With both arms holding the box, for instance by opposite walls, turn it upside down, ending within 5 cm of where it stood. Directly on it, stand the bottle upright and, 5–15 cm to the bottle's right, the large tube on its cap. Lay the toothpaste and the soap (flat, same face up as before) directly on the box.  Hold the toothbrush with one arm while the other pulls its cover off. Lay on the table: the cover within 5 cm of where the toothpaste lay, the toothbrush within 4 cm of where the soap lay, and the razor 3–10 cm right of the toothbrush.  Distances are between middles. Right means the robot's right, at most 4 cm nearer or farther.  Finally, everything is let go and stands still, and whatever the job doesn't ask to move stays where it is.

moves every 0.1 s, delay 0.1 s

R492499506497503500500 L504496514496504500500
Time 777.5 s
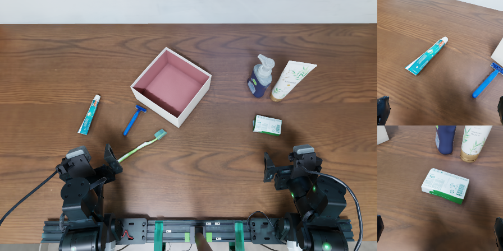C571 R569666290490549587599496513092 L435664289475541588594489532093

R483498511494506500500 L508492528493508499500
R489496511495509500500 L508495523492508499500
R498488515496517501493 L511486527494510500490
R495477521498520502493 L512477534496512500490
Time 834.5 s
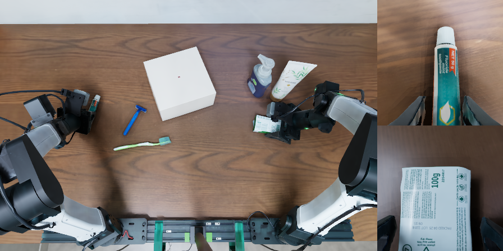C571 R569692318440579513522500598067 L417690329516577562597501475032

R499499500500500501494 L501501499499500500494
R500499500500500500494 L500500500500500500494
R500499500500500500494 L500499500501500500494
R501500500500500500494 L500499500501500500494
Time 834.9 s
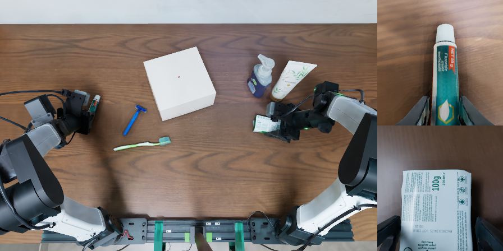C571 R568692318440579513522500598057 L417691329515578561597500475025

R500500500500500500494 L500500500500500500494
R500499500500500500494 L500500500500500500494
R501499500500500500494 L500499500501500500494
R501500500500500500494 L500500500501500500495
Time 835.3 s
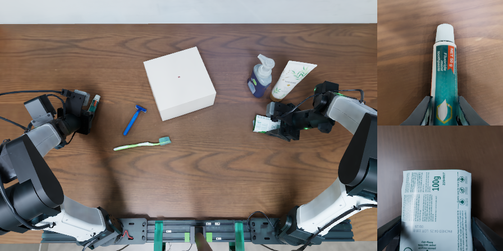C571 R568692318440579513522500598051 L417691329515578561597501475022

R501500501501500500494 L500500500500500500507
R501500501501500500495
R500500500500500500495
R501480507504500499507 L500485501502500501500
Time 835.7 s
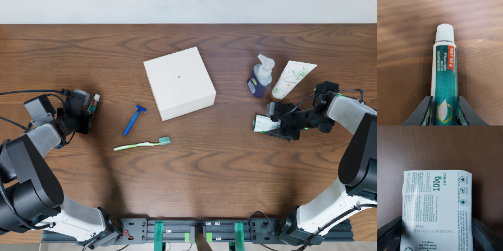C571 R568692318440579513522500598051 L417690329515577562597501475022

R502461513508500498500 L499469502504500502500
R495445515509502498500 L503458505505499502500
R489433519511504499500 L506450509506498503500
R479437515508508502500 L515458512505495502500
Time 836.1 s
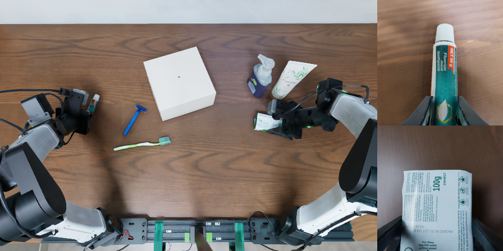C571 R566680319441579517523497597051 L420682329515577562597501476022

R472446511505512504500 L521469512504493501500
R471454508503513506500 L523478510502491500500
R468459508501515507500 L524483508500488500500
R466464508498517507500 L525485506500487500500
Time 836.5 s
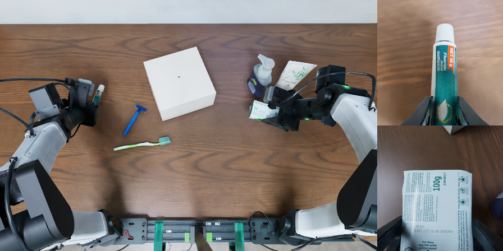C571 R558668322441576526532493594051 L428676332512576563598501479022

R466468508497517507500 L524488505499487500500
R466472511496518505500 L522489503499486500500
R468476516496520503500 L522489504499485500500
R471479518496520502500 L521487504500485500500
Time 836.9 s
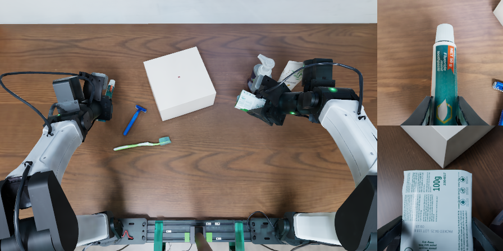C571 R545661326440573532544497590051 L439674334507578562599501488022

R473481523496521500500 L520484506501485500500
R475480530498521498500 L519480509502485501500
R475478537500520498500 L519476512503485501500
R476483542500520497500 L519473514504485502500
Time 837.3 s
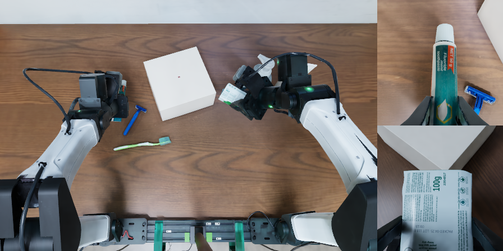C571 R533658332446576537558502581051 L451672335501580560600500498022

R477489542499520497500 L519474513504485502500
R476490543500520496500 L519476513504485502500
R476487544501519497500 L519479513504485501500
R476485545503518497500 L519482513503485501500
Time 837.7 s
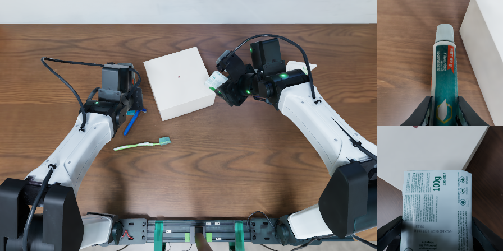C571 R522659343454579541569503572051 L460666338495579561600500507022

R476486544503518497500 L520483512502485501500
R475487542502517497500 L520482512503485502500
R474488541502516498500 L521481513504485502500
R474487541503516498500 L520481513504485502500
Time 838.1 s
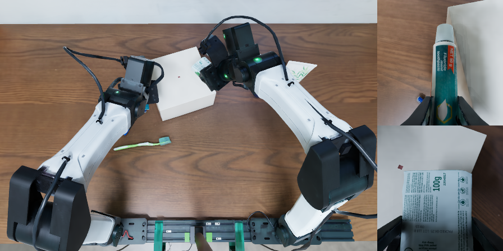C571 R513659353460580544576503565051 L469663340489580560599501516022

R475493540504515499500 L519488513504485501500
R477497537505513499500 L517495513504486501500
R482501532504512499500 L513500511504487502500
R490497524504510498500 L507500508503490502500
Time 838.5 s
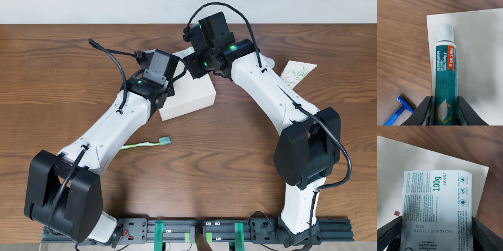C571 R504662362464581547582503558051 L478663342484579559597501526022

R496498518505508499500 L500501506503493502500
R500498514506506499500 L496502505503495502500
R500500512506505499500 L496505505503496502500
R502507508503504498500 L496508504502497503500
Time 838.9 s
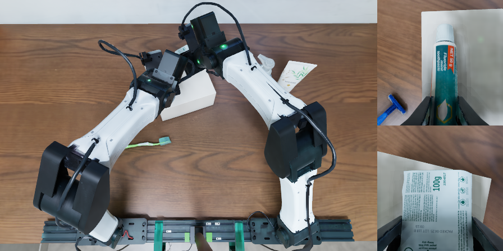C571 R502663365465579550584502554051 L479664344482578560595499530022

R503512505502503497500 L495511501501497503500
R502512505502503497500 L495512499500498504500
R502511504502503497500 L494513497499498504500
R502510505502503498500 L494513497499498504500
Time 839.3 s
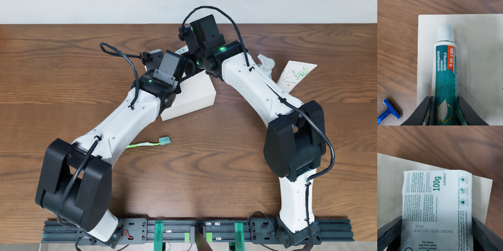C571 R502666366466579550584502554051 L479665345482578560595499531022

R502510505502503498500 L495513497499498504500
R502507504502503498500 L495511497500498504500
R503504504502503497500 L495508497500498504500
R503502504502503498500 L494507497500498504500
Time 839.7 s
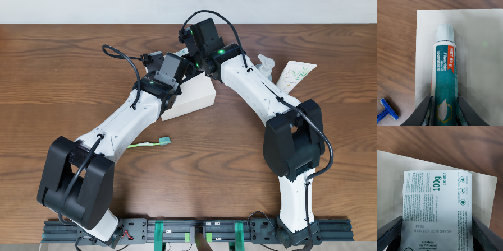C571 R502668366466580550584502554051 L480667345482578560595499531022

R502501505502503498500 L494506498500498504500
R502501505502503498500 L494506498499498504500
R502500505502503498500 L494506498499499504500
R502499504502502498500 L495505498499499503500
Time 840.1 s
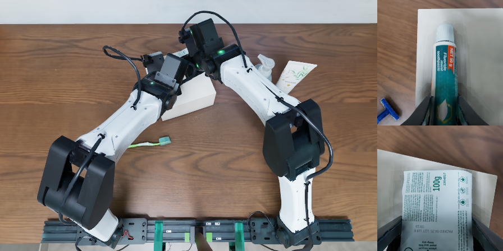C571 R502669366467580551585501553051 L479668344480578560595500532022

R501499504 L496503498
R501499503 L498501499
R501499503
R501499503
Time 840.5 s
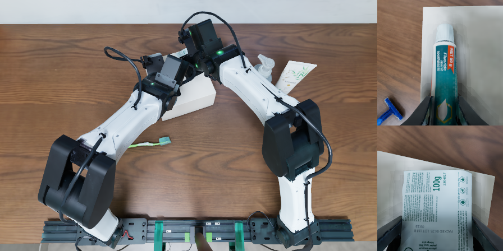C571 R502669366468580552585500552051 L478668344478577560595502532022

R501499502
R501499502
R501499502
R500499502
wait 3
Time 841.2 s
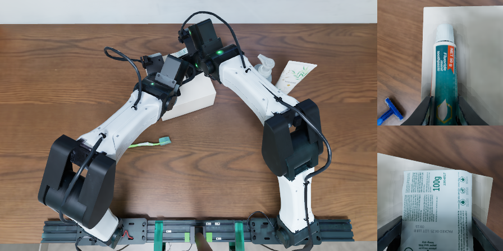C571 R502669367469579552586500552051 L478668344478577560595502532022

hold
R500499500500500500521 L500501500500500500515
R500499500500500500521 L500501500500500500515
R500498500500500500511 L500501500500500500509
R500498499
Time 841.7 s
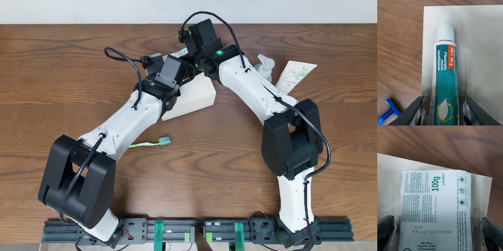C571 R503669367469579552586499551071 L478668344478577560595502532035

R500498499
hold
R498479501502500502500 L502476503504500498500
R497458504504500503500 L503451507507500497500
R497445503505500503500 L504437507508500496500
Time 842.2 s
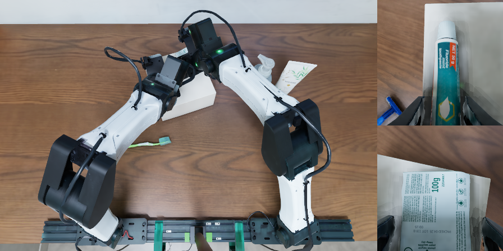C571 R502664368469579553586499551071 L477667343477579557595504532035

R498441502505499503500 L505423510511500495500
R508454494504499503500 L498435495510502496500
R516462489505498503500 L491453480508504497500
R517472486504497503500 L489469476506505499500
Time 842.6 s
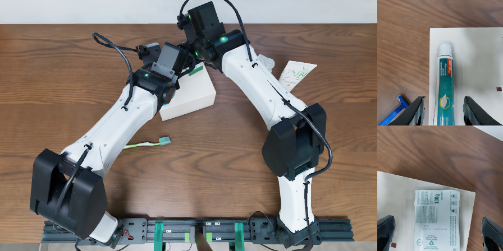C571 R503655367468578554586499551071 L477652342479576562595500532035

R526481482506496503500 L487482470503506500500
R532492478507495504500 L486490468502506500500
R537502471505494503500 L485492464502507500500
R529501475504494503500 L489489474503506499500
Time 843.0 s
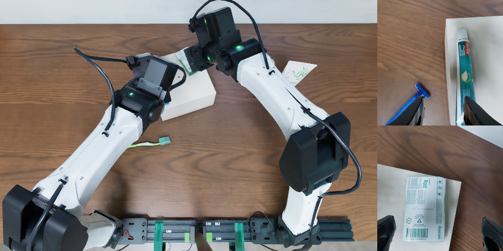C571 R514655363466573559586499551071 L471651329481575563596503526035

R527500475504493503500 L489488474503507499506
R528500473506492504500 L488490471503507499506
R533502469506492504500 L485491465502507499500
R526499474505493504500 L488490474503506498500
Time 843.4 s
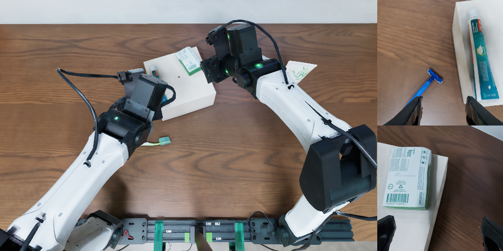C571 R524658357462569562585499553071 L467650318484574565598503520039

R525499473505493504500 L487491473502506498500
R525500471506493505500 L485493469501506499500
R532503467506494505500 L483492464501507499500
R523500473506495504500 L488491474503506499500
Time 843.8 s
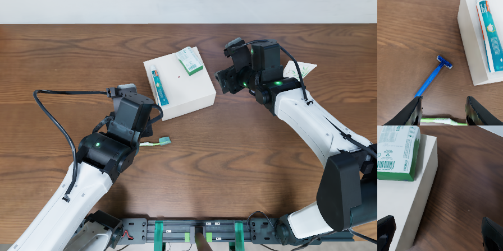C571 R533660352459565564584500554071 L462650309487575565599503516039

R522500472506495504505 L488491474503506499505
R524500470507495504505 L486493469502507499505
R531502466507496505500 L483491464502507498500
R521499473506495504500 L489490475503506498500
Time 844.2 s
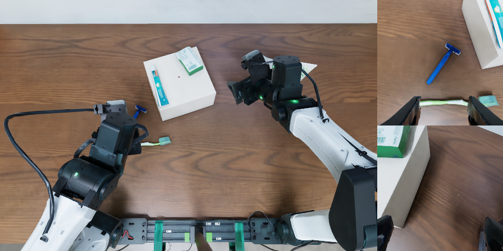C571 R545662344457558569585500553075 L456647297490573568599503511042

R519500472506495504500 L491492475503507498500
R521501470507496504500 L489494470502508499500
R529503465507498504500 L486495463502508499500
R519501472506497503500 L493491475504507498500
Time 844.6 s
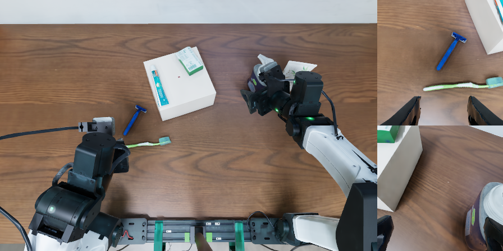C571 R555663338457553573586500551075 L451646287493571570600503507042

R518502474507496504500 L494491475503508498505
R522503474508496505500 L492494470501509499505
R529506469508497505500 L490490464504510498500
R517503474506496504500 L499488475506512498500
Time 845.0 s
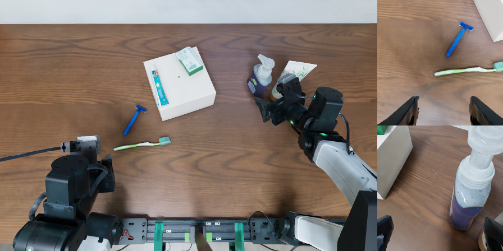C571 R566665333458546578588501548075 L443646276491573567599503510045

R516502478508494504500 L511487490506515499500
R521503482510493505500 L517486500507515499500
R529509481510493506500 L513486501506510499500
R515514480505492506500 L508486500506506499500
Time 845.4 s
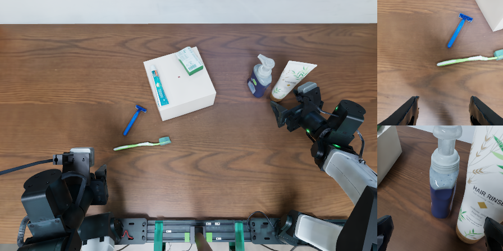C571 R578665331457536583589498546075 L445646275499573568600502500045

R512514483506490507500 L506486500506504499500
R515511489509489507500 L505486500506503499500
R520513491508490507500 L504488500505502499500
R516507493509490506500 L502492500503501499500
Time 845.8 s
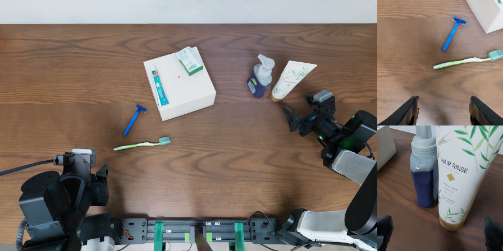C571 R587671330453528583587501549075 L446644275501570571600501497045

R507498501510490504505 L501496500
R500498505508491504505
R495500506505492504500
R495501505503494505500
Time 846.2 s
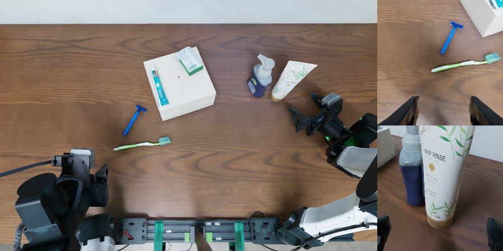C571 R590671333448520583585498553079 L446643275502569572600501496045

R495501504502495505500
R495501504501495505500
R495501503501496504500
R494500504502496504500
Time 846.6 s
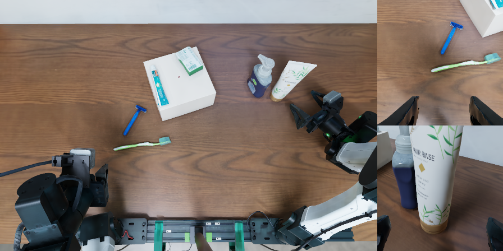C571 R592672336447517583584498554079 L446643275502569572600501496045

R493501503501495504500
R492502500499495504500
R492500497500496503500
R491499496500496502500
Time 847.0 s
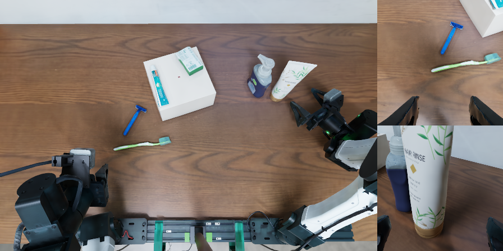C571 R592672337447515583584498554079 L446643275502569572600501496045

R491500496499496502500
R491500496499496502500
R491499496500496502500
R493499496500497501500
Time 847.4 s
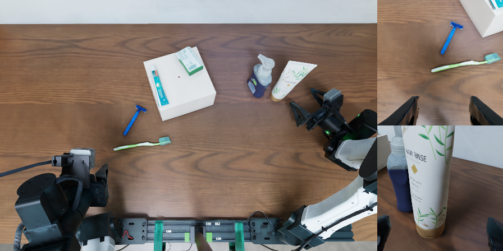C571 R591672337445515582583499556079 L446643275502569572600501496045

R495499497
R497500497
R498500498
R499500498
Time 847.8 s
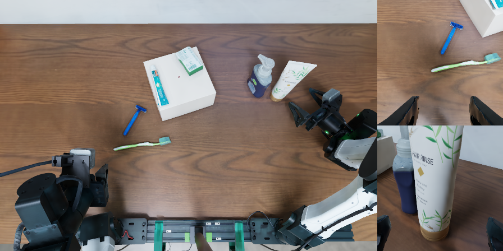C571 R590672337444514581582500557079 L446643275502569572600501496045

R499500498
R499500498
hold
hold
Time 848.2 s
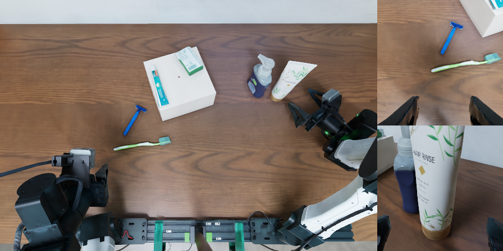C571 R590673336443515581582501557079 L446643275502569572600501496045

R500498500
R500498500
R500498500
R500498500
R501498501
hold
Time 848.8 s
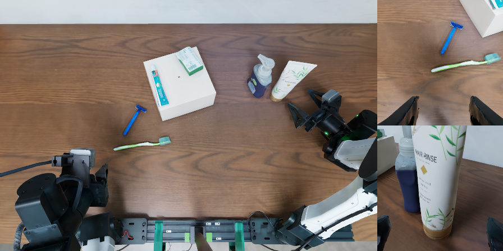C571 R590672336443515581582501557079 L446643275502569572600501496045

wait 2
R501499503501495500500
R501499506501490500500
R495497516503486499500
R490497523506485497500
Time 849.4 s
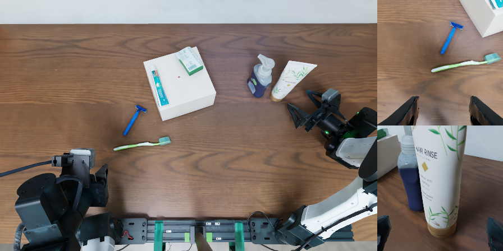C571 R589671339437516576577503564079 L446643275502569572600501496045

R483503524505489498500
R480509522503493499500
R482511521500497501500
R485512523498500502500
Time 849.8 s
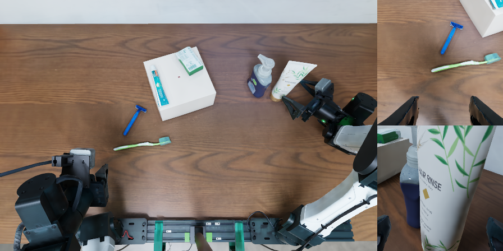C571 R582671344430513570570496571079 L446643275502569572600501496045

R494511518496502502500
R501511513495503503500
R506510509496503502495
R506510508497503502495
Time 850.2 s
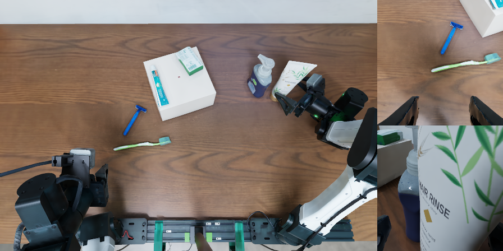C571 R579671347430513570570497571078 L446643275502569572600501496045

R506510507497503501492
R506510507497502501492
R504507505498502501492
R503505503499501501492
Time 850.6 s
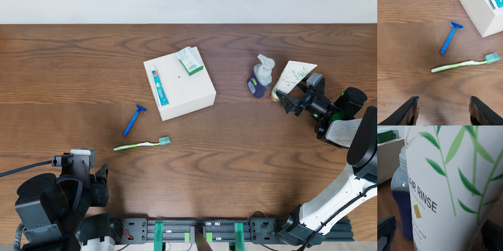C571 R580674348431514571571500570065 L446643275502569572600501496045

R502503501499501501492
R501501500500500500492
R501498500501500500492
R501498500501500499492
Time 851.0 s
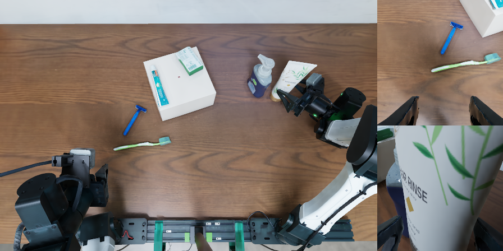C571 R580674349431514571572501570054 L446643275502569572600501496045

R501499500501500500492
R500499500501500500492
R500499500500500500492
R500500500500500500492
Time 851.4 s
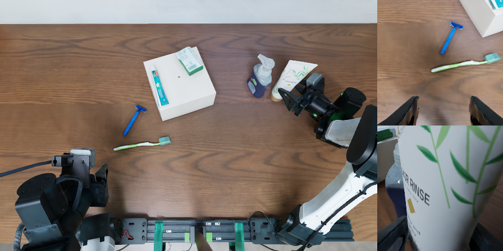C571 R580674349431514571572500570044 L446643275502569572600501496045

R500500499500500500492
R500500499500500500492
R500500500500500500492
R499500500500500500492
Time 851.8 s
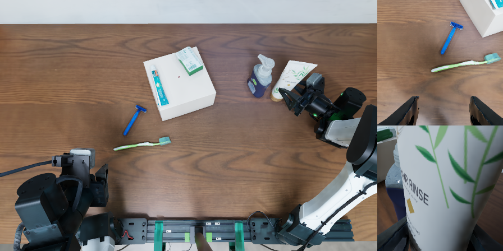C571 R580674349431514571572500570040 L446643275502569572600501496045

R500500500500500500495
R500500499500500500495
R500483497501500499506
R500466494503500498500
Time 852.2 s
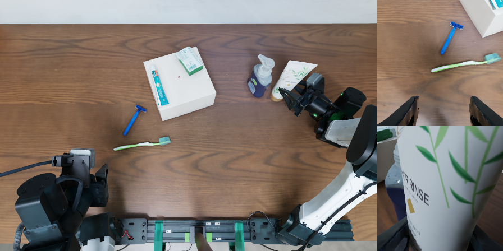C571 R580674349431514571572500570040 L446643275502569572600501496045

R499452487504501498500
R497442482507502497500
R492442468506507497500
R488449458503513499500
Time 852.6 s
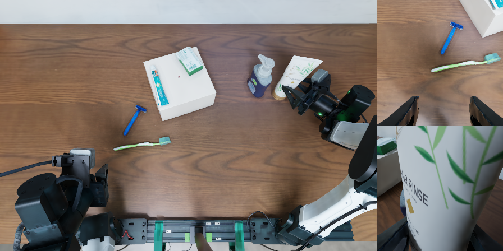C571 R579662344434515573574499567040 L446643275502569572600501496045

R480459461500515500500
R475465472500515500500
R474472482499515500500
R470477490499514501500
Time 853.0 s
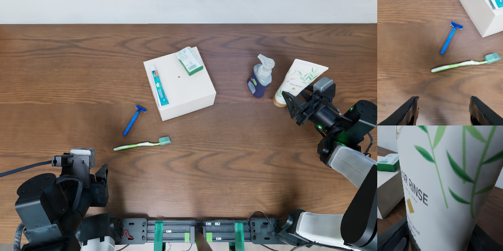C571 R570651332444516581582499557040 L446643275502569572600501496045

R469479498499514501500
R469481502499513500500
R470482504500514500500
R471481507501514500500
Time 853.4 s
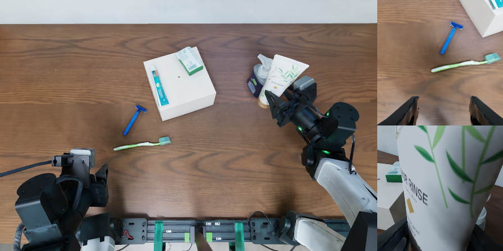C571 R554646332451520585587501550040 L446643275502569572600501496045

R470480508502515500500
R471478511503515500500
R472470514506515500500
R473463518508515501500
